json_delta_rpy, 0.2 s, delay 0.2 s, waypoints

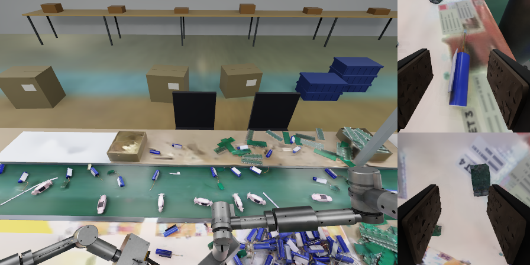R 275 -66 66, 0 0 -100, -62 79 0, 38. L 259 148 60, -19 -74 -65, -97 25 -1, 45. Base. Camera 83 0 890, 76 -1 -66, -1 -100 0

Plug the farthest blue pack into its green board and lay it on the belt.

{"right": {"position": {"x": -6.7, "y": 3.9, "z": -8.9}, "rotation": {"roll": -0.1, "pitch": 0.1, "yaw": 2.5}}, "left": {"position": {"x": -0.2, "y": -1.7, "z": -1.5}, "grip": 0.55}}
